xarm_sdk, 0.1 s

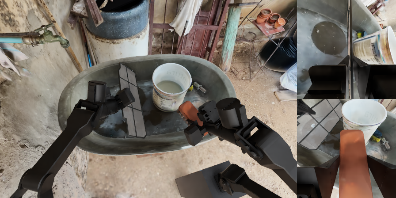R 241 -233 215, 67 20 -71, 29 -96 0, 50. L 419 5 157, 44 -58 -68, -8 -78 62, 2. Camera 74 3 767, 47 -15 -87, -30 -95 0
right.set_servo_cartesian([240.6, -232.8, 214.8, 179.9, -44.8, 17.0])
right.set_gripper_position(493)
left.set_servo_cartesian([419.0, 5.5, 157.2, 137.8, -23.1, 13.8])
left.set_gripper_position(22)

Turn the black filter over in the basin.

right.set_servo_cartesian([240.6, -232.7, 214.7, 179.9, -44.8, 17.0])
right.set_gripper_position(161)
left.set_servo_cartesian([419.2, 5.2, 157.4, 137.8, -23.4, 13.4])
left.set_gripper_position(0)
